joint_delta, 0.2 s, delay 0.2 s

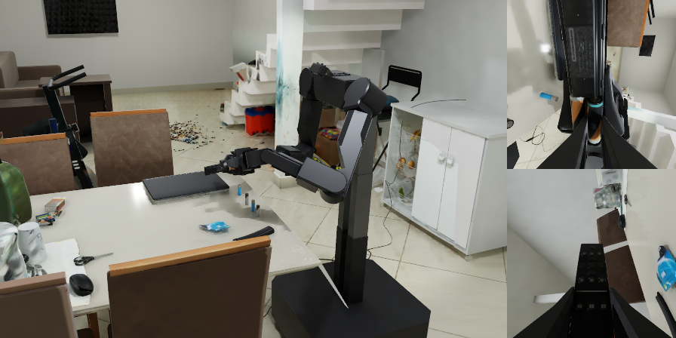R joints -8 3 18 -97 -108 -11 10, 486 -30 172, 86 51 7, -4 21 -98, 35. L joints 36 -23 -41 97 112 35 -49, 443 -11 188, 12 -91 -39, 3 -39 92, 13. Camera 994 1682 813, -33 -88 -34, -94 35 0

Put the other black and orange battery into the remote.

R499500506498496498509465 L488495515514501509496487
